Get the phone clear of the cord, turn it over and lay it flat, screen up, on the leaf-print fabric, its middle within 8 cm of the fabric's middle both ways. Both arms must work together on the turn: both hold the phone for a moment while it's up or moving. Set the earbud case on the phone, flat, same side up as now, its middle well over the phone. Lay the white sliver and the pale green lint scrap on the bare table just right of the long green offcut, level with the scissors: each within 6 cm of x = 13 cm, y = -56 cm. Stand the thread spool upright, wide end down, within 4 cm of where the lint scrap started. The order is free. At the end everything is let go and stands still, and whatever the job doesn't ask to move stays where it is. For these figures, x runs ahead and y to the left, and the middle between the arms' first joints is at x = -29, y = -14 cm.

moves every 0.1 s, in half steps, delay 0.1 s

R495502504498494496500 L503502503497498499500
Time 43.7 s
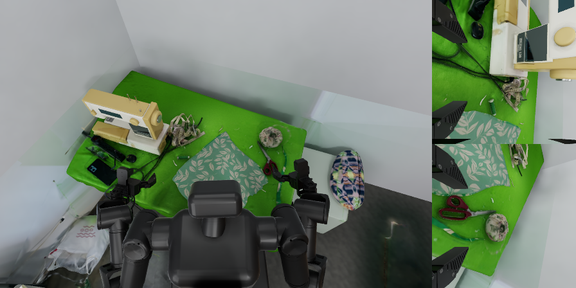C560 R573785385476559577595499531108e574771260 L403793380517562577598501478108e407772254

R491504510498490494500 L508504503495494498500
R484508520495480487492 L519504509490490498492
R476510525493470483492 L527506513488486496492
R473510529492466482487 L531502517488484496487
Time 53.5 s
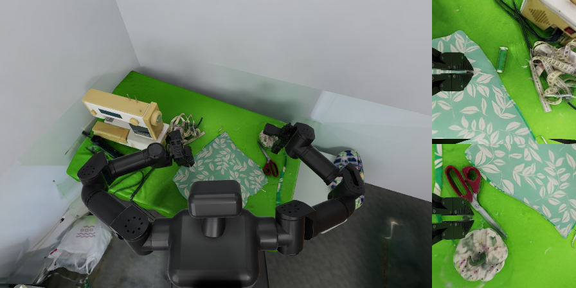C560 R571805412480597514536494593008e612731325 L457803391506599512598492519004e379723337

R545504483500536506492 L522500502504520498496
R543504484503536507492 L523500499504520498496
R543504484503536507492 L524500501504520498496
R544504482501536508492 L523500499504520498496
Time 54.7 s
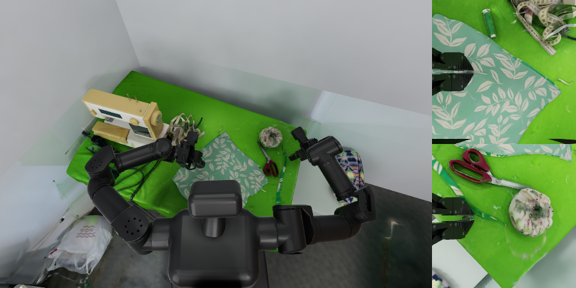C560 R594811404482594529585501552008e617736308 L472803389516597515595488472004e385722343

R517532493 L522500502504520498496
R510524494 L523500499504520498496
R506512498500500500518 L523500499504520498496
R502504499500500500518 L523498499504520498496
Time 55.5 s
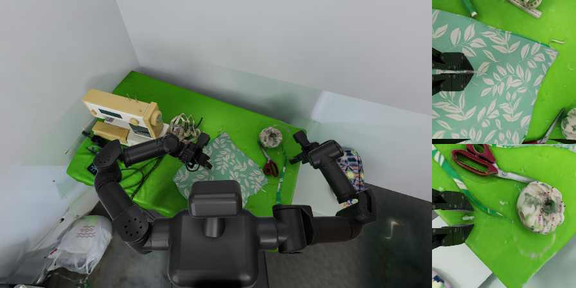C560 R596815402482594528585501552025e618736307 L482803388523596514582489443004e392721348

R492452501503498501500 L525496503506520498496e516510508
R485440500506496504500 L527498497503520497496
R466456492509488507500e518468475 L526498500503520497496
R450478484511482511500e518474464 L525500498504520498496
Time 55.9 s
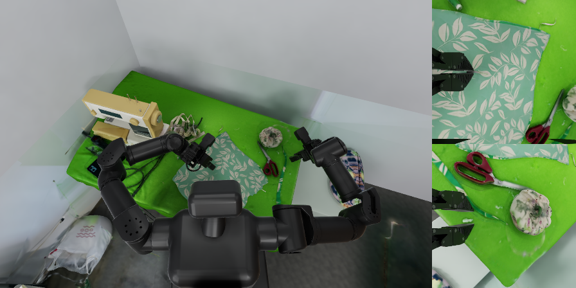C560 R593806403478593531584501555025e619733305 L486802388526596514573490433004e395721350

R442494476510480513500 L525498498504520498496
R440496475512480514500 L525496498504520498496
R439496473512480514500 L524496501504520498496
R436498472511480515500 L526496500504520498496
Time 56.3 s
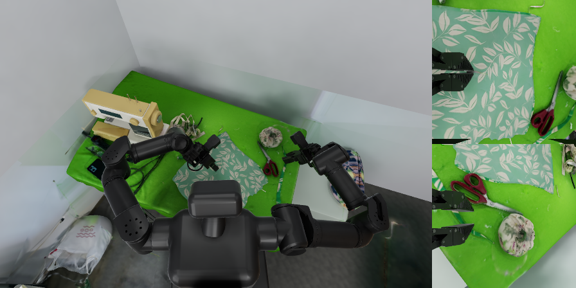C560 R580802399463586536573503568025e621731297 L492803386529595512560491421004e399721353

R435498473511480515500 L524496501504520498496
R435496475512480514500 L526496500504520498496
R436496477512480514500 L526496500506520498496
R436496477511480517500 L526496500506520498496
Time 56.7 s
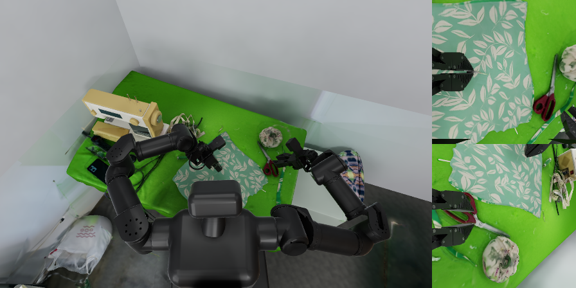C560 R566801394449578536561503579025e621734290 L497802386532594510548493412004e403720355

R436494477511480517500 L524498496504520498496
R436494477512480514500 L526498496504522498496
R434496477512480514500 L524500494504522498496
R434496476511480517500 L524498494504522498496e518504506
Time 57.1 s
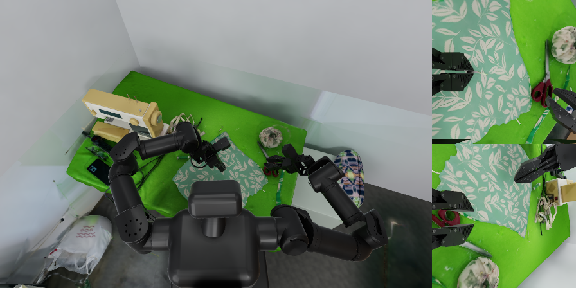C560 R554799391437570535550501587025e619737286 L501802386534594508535495407004e407719356

R436496477511480517500e484532487 L526498494504520498496e518504506
R439496478511480515500e484532492 L528498490501520497496
R437492483512482514500 L527500493504522498496
R444492484512484514500 L521500498504518498496
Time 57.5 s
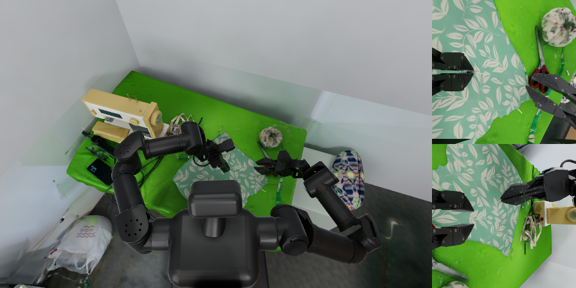C560 R539797386424558529534497594025e617742284 L507802385537593505518498402004e410719358

R460496488506488510500 L514500496502512499496
R471496493505490507500 L510500498502510499496
R472492494508490508500 L513500499502510499496
R471496493506492508500 L513500499502510499496
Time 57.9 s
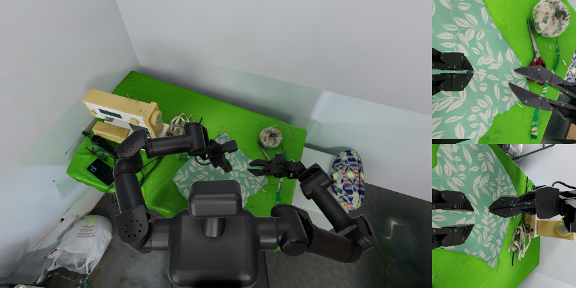C560 R533796384419552526527495596025e615745285 L509802384537593503511498401004e412717358

R476498495504494505500 L511500500502508499496
R481498497504496505500 L505500502
R488498498 L504500500500502500496
R490500496502498504500 L505500502500504500496
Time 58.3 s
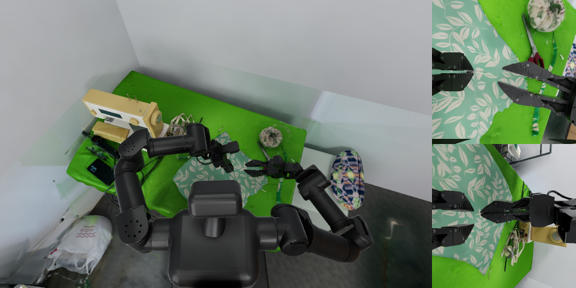C560 R528796382416548524523493597025e613747285 L511802384538593501506499400004e413717359

R488496496503496503500 L505500502502504499496
R486498497502496504500 L505500502502504499496
R487498499502496504500 L506500500
R491498499 L504500500
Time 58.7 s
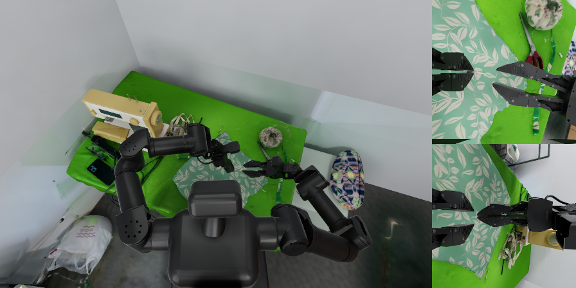C560 R526795381414546522520492598025e613749285 L512802384538592501503500400004e414716359

R496498502
hold
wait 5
R484508504
R473514507
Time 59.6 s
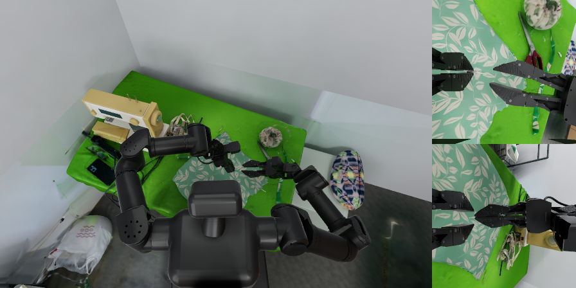C560 R524796382414546522520491598025e612750286 L512802384538592501503500400004e414716359

R472512505
R484506504
R486506504500500500493
R487508505500500500493
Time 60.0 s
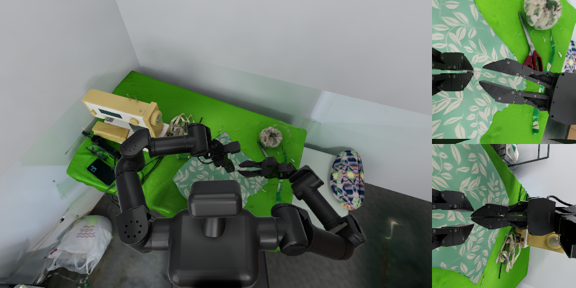C560 R520798383414546522520491598024e610752288 L512802384538592501503500400004e414716359

R486506504500500500495
R489506505
R488506503
R488506503
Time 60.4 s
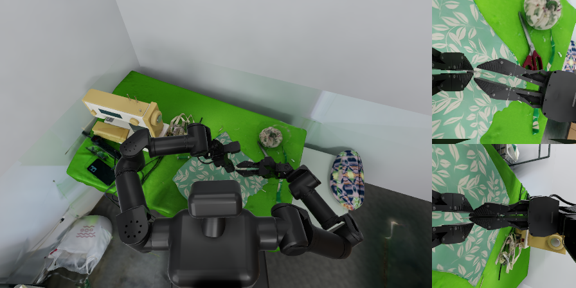C560 R518799383414546521520491598020e609754289 L512802384538592501503500400004e414716359

R489506505
R493504503
R496502502500500500480
R498500501500500500480
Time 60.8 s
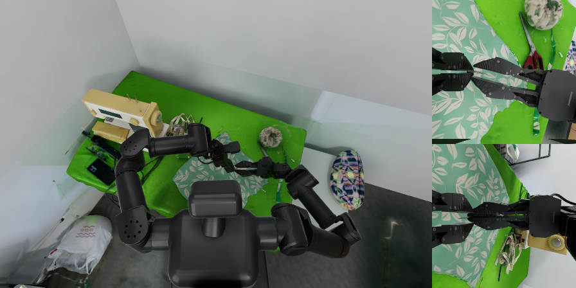C560 R516800384414546522520491598013e608755290 L512802384538593501503500400004e414716359

R500500500500500500488 L503498497
hold
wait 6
L502500499500502500522
L502500499500502500522
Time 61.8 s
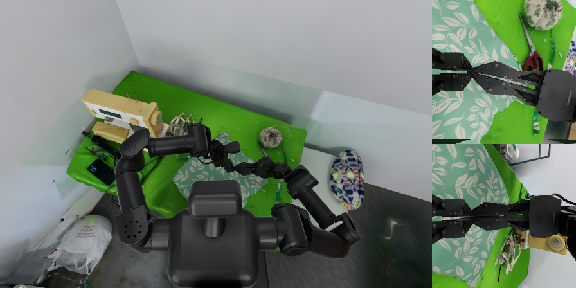C560 R516800384414546521520491598004e608755290 L512802384538592501503500400006e414716359

L500500500500502500518
L495502504501500502507
L494502507
L495504504
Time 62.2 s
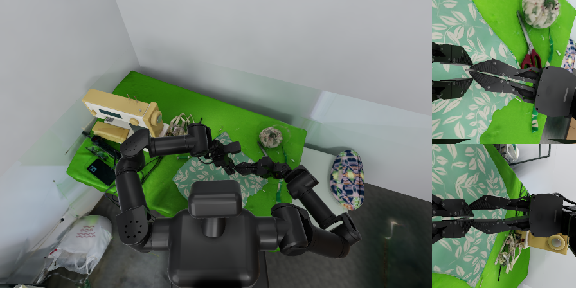C560 R516800384414546522520491598004e608755290 L513801383539592501502500400025e414716359

L494504502
L496502502
R512500502500504500497 L489502505501500502500
R523502503497510499497 L482502508500500504500
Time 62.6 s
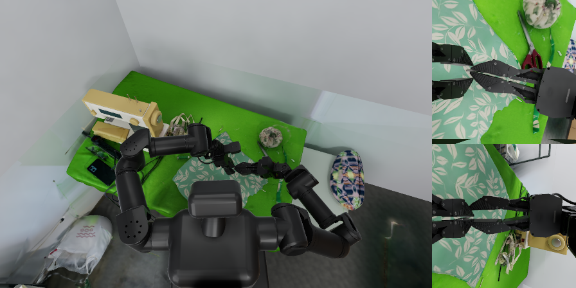C560 R516800384414546522520491598004e608755289 L512802384538593501502500400025e414716359

R547504504497520499497 L467502514500498511500
R565504505497528499497 L455504521500498515500
R573508504496530500497 L451504523500500515500
R575508503496530500497 L446504522501500517500
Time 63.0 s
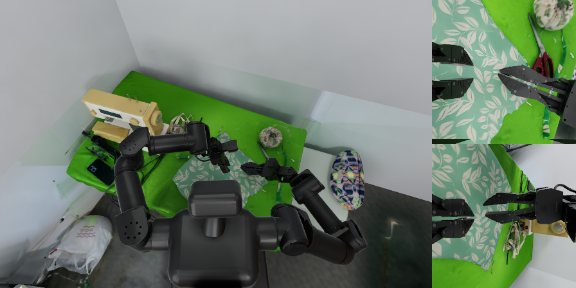C560 R526800386418546534535493593004e610752282 L505802386530595500502500400025e414713359

R575510503496530500497 L446504522501498517505
R573508504496530500497 L449502523501498517505e500492500
R573506504496532500497e483500442 L448504521500498515505e500494500
R573506504496532500497e479504444 L453502517499498513500
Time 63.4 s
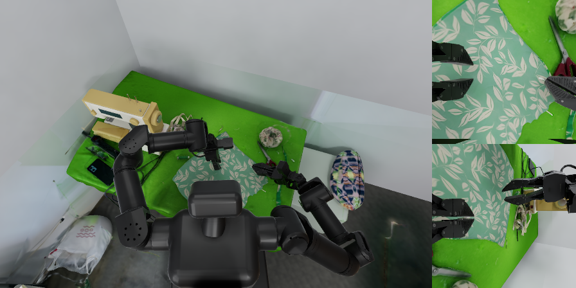C560 R541801387428548550555495584004e610749272 L493803391518598501503500400029e415709360

R574504506496532502497 L446504522501500517500
R574504506496532502497 L447504524501500517500
R574506506497532499497 L448504521498498516500
R571504505497530499497 L446504522499498518500
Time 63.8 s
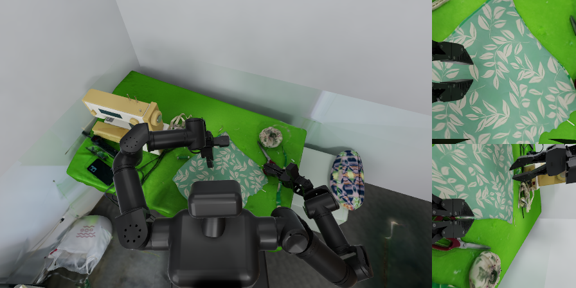C560 R556803389441549564572497569004e606749262 L483804395507600500503500400030e416706360

R571504505496530502497 L446504522501498517505
R574504506496532502497 L448502521501500517505e503496501
R574504506496532500497 L445502523501500517505e503498501
R574504506497530499497 L450506516500498515500
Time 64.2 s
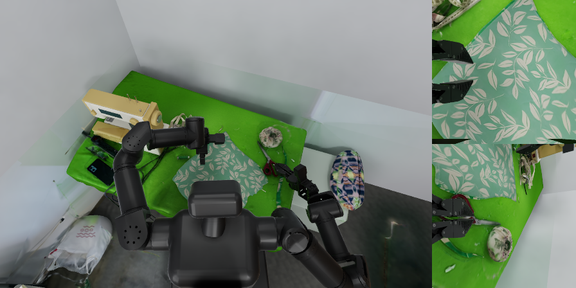C560 R573804390459552575587499548004e601751256 L471804400493600500504500400035e417703360

R570504506498528501497e472520484 L448506520500498515500
R567508505496528502497e471522488 L446504522498498516500
R558510509500522500497 L446504522499498518500
R546516507500514500497 L446504522501500517500
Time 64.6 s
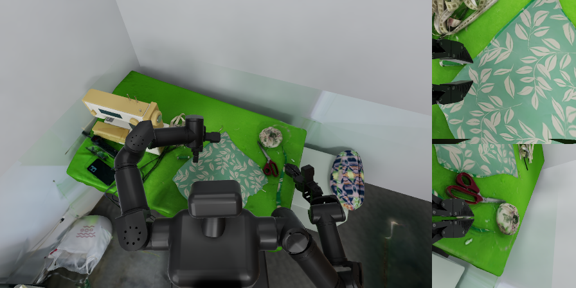C560 R585806391472553580594500533004e597753253 L461805403483599499505500400036e419702360

R538528504500508500497 L448504521500500515505
R529532503 L448502521500498515505
R520528500 L461502516501500513500e501512502
R513520501 L474502511501500508500e496514502
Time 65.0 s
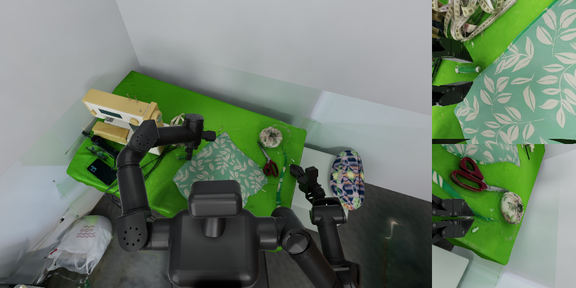C560 R592811391475553581596500529004e596755254 L451806408472596499505501400040e421701361

R507508501500502500521 L492506497
R503502501500502500521
R501500502500500500517
R500500500500500500507
